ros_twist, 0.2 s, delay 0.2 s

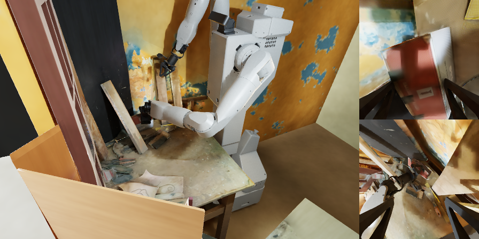R 402 -224 412, 59 -1 -80, -55 -74 -40, 90. L 574 -192 123, 16 -64 -75, 11 77 -63, 83. Camera 763 1096 981, -28 -78 -56, -94 34 0

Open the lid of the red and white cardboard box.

right_twist: {linear: {x: 0.000, y: 0.000, z: 0.000}, angular: {x: 0.00, y: 0.00, z: 0.00}}
right_gripper: {position: 0.090}
left_twist: {linear: {x: -0.002, y: 0.017, z: 0.013}, angular: {x: -0.44, y: -0.09, z: 0.04}}
left_gripper: {position: 0.080}
